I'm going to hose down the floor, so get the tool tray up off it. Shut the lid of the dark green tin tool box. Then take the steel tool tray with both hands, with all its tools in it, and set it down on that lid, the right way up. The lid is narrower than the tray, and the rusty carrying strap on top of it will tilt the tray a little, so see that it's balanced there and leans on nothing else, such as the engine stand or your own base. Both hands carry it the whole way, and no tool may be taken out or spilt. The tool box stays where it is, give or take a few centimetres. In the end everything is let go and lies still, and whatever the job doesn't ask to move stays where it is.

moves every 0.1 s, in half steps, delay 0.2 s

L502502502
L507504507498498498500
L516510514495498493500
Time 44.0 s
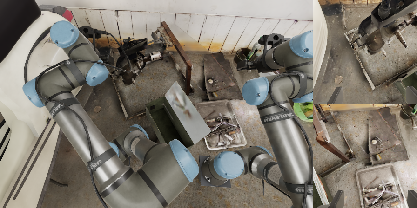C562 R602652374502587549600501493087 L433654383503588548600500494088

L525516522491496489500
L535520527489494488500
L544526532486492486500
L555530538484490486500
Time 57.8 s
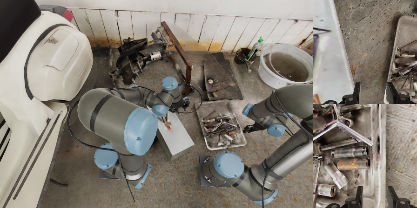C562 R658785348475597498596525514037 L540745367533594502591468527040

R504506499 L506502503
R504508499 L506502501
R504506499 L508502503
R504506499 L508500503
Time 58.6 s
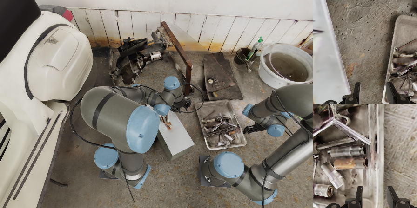C562 R659787348475597497596525514037 L543745368533594502591468526040

R504504501 L506500503
R504506499 L506500503
R504506499 L506500503
R504506499 L506502503500502500500
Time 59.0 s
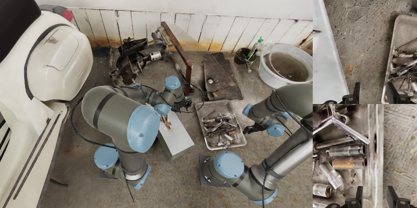C562 R659788348475597497596526514037 L544745368533594502591468526040

R504504501 L504500503
hold
hold
hold
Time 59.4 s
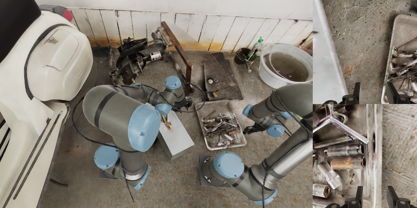C562 R660789348475597497596526514037 L544745368533594501591468526040

hold
L510506503
L535524513498504502500
L568556522495506503500
L596588523494510503500
L615620516494512503500
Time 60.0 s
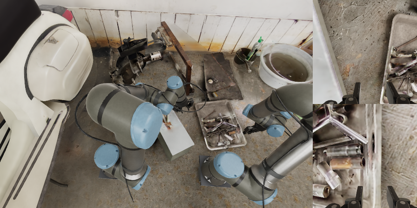C562 R660789348475597497596525514037 L548748370533595500592468525040

L622642507493514505500
L620654493493512505500
L604650480495510505500
L580628475495508503500
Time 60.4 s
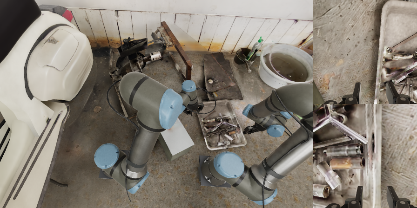C562 R660789348475597497596525514037 L567766373531595495594471519040

L549586481497506504500
L519540491
L505512497
hold
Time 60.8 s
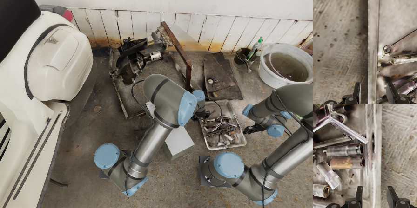C562 R660789348475597497596525514037 L583790369528596490595474515040

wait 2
R502508498 L500506498
R504518499498498502500 L502510498
R502524498 L504516499
R498524500 L506520499
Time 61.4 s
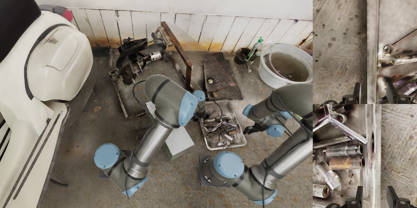C562 R660790347475597497596526514037 L583791369527596490595474514040

R492526499 L506526497
R490528497 L508528497
R488530496 L508530497
R490528499 L508530497
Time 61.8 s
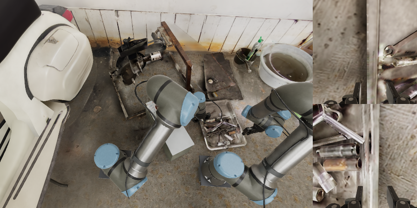C562 R660795347474597496595526515037 L584794368527596490595474514040

R492520499 L505520497
R492516499 L502516498
R492516499 L504516499
R492516499 L504518499
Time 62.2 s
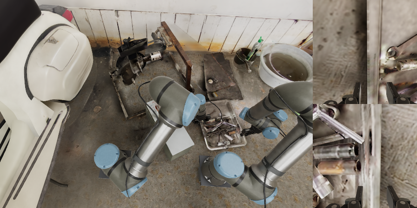C562 R659799347474597496595526515037 L586799368527596490595474514040

R494510499 L502512498
R496504499500500500490 L500506498500500500488
R496502499500500500490 L500502500500500500488
R496500499500500500491 L500502500500500500488
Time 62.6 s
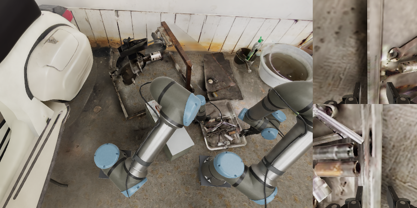C562 R658801347474597496595526515036 L586801368527596490595474514040

hold
hold
hold
hold
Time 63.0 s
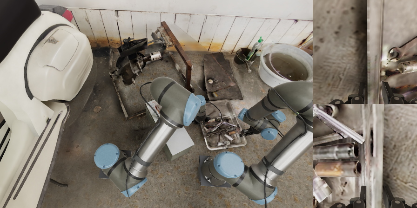C562 R658801347474597496595526515027 L586801368527596490595474514028

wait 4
R500500502500500500473 L500498500500500500473
R500498502500500500473 L500498500500500500473
R500498500500500500475 L500496500500500500473
R500496500500500500484 L502494500500500500483
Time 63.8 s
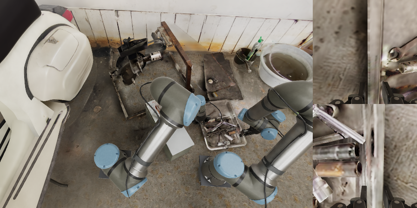C562 R658801347474597496595526515021 L586801368527596490596474514022

R500496500500500500484 L502494500500500500483
R500494500500500500484 L502492500500500500483
R500488500 L502484500
R502482500 L502476500
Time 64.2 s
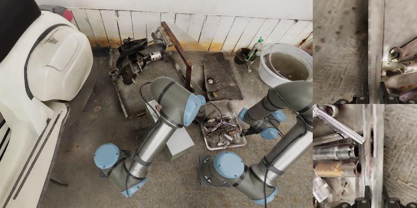C562 R658801347474597496595526515016 L586801368527596490596475515017

R502474502 L502468500
R502470500 L502466500
R502468500 L502462500
R500468500 L502464500
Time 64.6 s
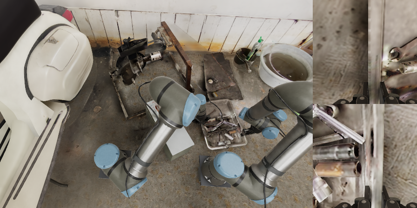C562 R658797347474597496595526515016 L586798368527596490596475515017

R500480500 L502474500
R502490500 L502486500
L502494498
L502494500
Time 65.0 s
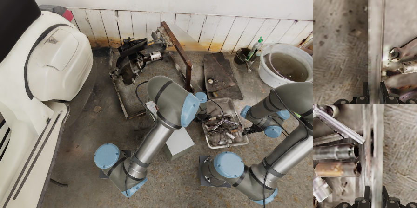C562 R658793347474597496595526515016 L586793368527596490596475515017

L502494500
L502496500
hold
hold
hold
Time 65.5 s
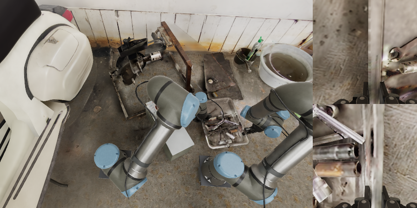C562 R658793347474597496595526515016 L586793368527596490596475515017

R496494501 L496492497
R494488503500498500490 L492486497500498500490
R491482505 L488482496
R489482505500496500490 L488484496500496500490
R487478504 L486480496500496500490
R485476504500496500490 L485476494500494500490
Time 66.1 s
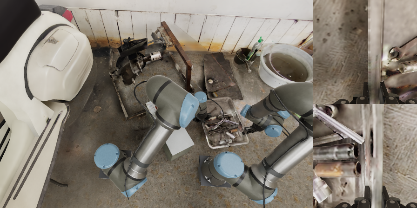C562 R657790347475597496595526516016 L585790367527596491595474515017

R485472506500496500490 L482472496
R483474506500494500490 L480474495500494500490
R485472506 L482474496
R485474504500494500490 L483476494498494500490
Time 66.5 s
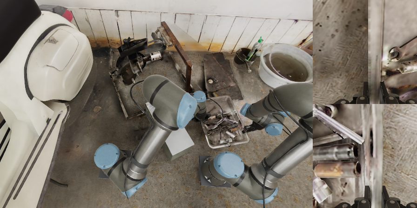C562 R655786348475597495595526518017 L583786366528596492595474518017

R485474504 L482474496
R483476506500494502490 L480476495500494502490
R481476505 L480476495
R481474505500494500490 L478476495500494502490
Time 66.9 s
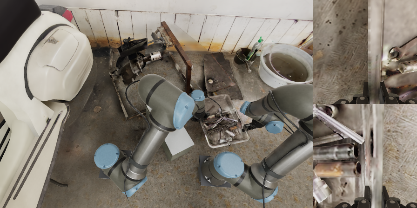C562 R653781349475597494594526521017 L580781365528596492594474521017

R481474505 L479476493
R483474506500494500490 L481476493498494500490
R481476505 L481478493
R481476505500496500490 L479478493500494500490
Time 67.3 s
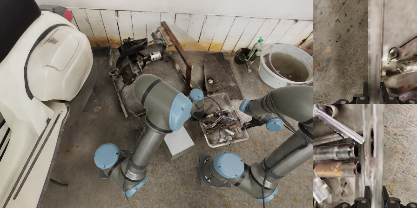C562 R650776350475597493594526524017 L576776364528596493594474524017

R479476505500496500490 L477478495
R479476505 L477478493500494500490
R479476503500496502490 L478478495
R479478503500496500490 L478478495500494500490
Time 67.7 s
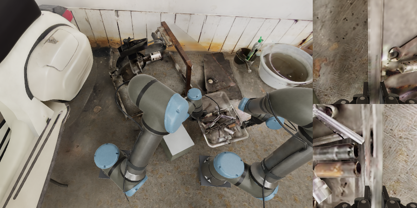C562 R646772351476597493593526526017 L573771362529596494593474526017

R477478503500494500490 L478478495
R475480503 L475480494500496502490
R475480503500496502490 L477480495500496502490
R475480503 L475480494
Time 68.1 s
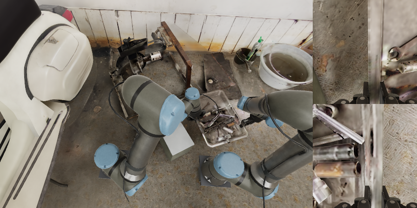C562 R643767352476597492592525529017 L569767361529596494592474529017

R475478503500496502490 L475480494500494500490
R475478503500496500490 L475480494
R475480503 L475482492
R474482500500496500490 L475482494500496500490
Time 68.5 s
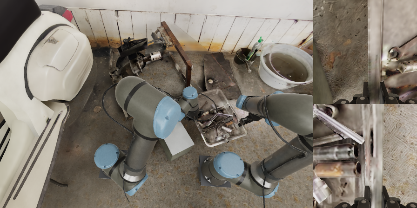C562 R639763352475597491591526531017 L565763360529596495591474531017

R474482500 L475484492
R473482502500496500490 L473482492500494500490
R474482500500496500490 L473482494
R473484502 L473484494
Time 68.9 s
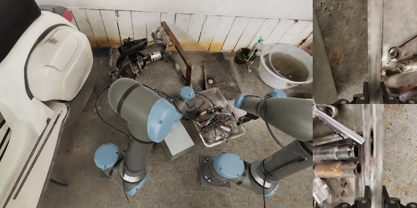C562 R635760353476597491591526533017 L560760358529596496591474533017

R474484500500496502490 L475486494500496502490
R472486500 L473486494
R470484500500496500490 L471486492
R468486500 L469486494498498500490
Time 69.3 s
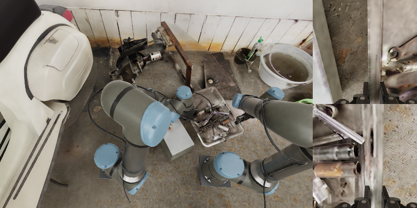C562 R630756353476597491590526535017 L556756357529596497590474535017

R470484498500496500490 L471486492498496500490
R472486498 L473486492
R472486498 L473488492
R470488500500498502490 L471490494500498500490
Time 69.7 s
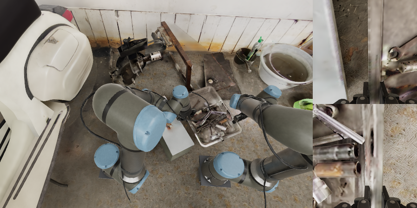C562 R625753353477597490589525537017 L551753355529596497589474537017

R468488500 L469490494500496500490
R468490498500496500490 L469490492
R468490498 L469490492
R470490498 L471490492500498502490
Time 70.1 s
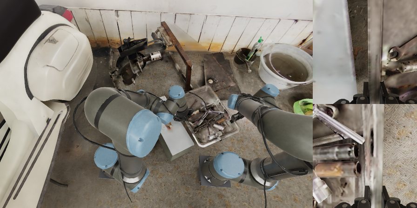C562 R620751353476597490589526539017 L545751354529596497588474539017

R470490498500498500490 L471492494
R468492496 L469494494
R466492495500498502490 L467494493500498500490
R466492495 L467492491
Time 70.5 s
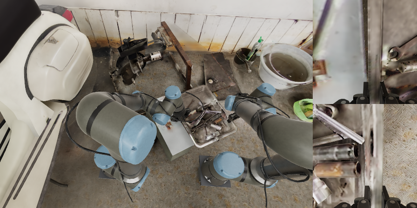C562 R615749353477597490588525540017 L540749353529596498588474540017

R468492496498498502490 L469492492500496500490
R470492496 L471494492
R468494496500498500490 L469496494
R466496495 L467498493
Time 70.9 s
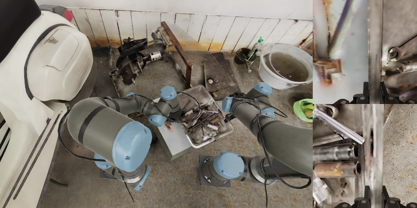C562 R609747352477597489588526541017 L535747351529596499587474541017

R466496495 L467498493
R468496496500498500490 L469496492498498500490
R466496495 L469496492
R468496496 L469498492
